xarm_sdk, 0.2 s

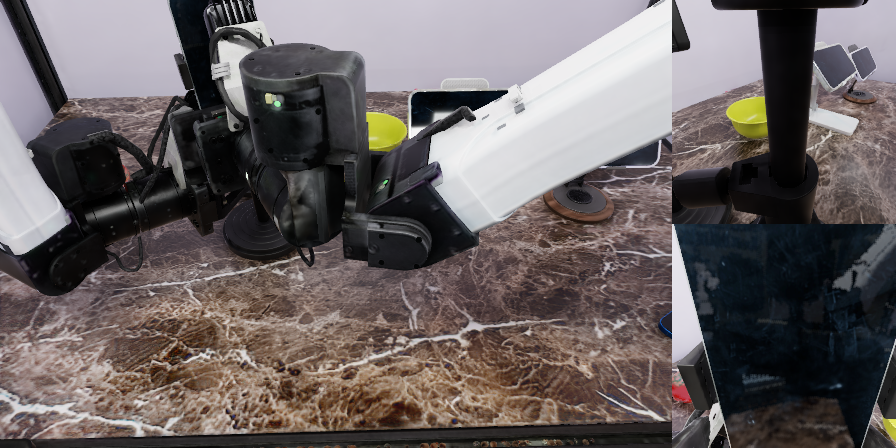R 261 124 223, 90 43 -4, 44 -90 3, 85. L 321 129 104, 56 -82 -8, -82 -57 0, 16. Camera -157 32 435, 75 -1 -66, -2 -100 -1
right.set_servo_cartesian([260.5, 124.5, 222.9, 144.9, -87.5, 60.9])
right.set_gripper_position(758)
left.set_servo_cartesian([320.6, 129.2, 104.3, -179.6, -85.4, -55.9])
left.set_gripper_position(142)

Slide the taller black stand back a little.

right.set_servo_cartesian([260.5, 122.6, 217.4, 146.3, -86.6, 58.9])
right.set_gripper_position(764)
left.set_servo_cartesian([315.9, 125.5, 96.7, -188.0, -83.4, -49.0])
left.set_gripper_position(0)
